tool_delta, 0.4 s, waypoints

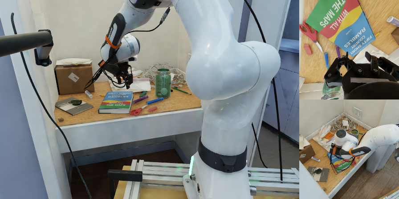R -148 386 1119, 2 95 30, -74 -19 65, 68. Camera 482, 0 39 92, 100 0 0

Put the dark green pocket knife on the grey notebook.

R413457514505484454499
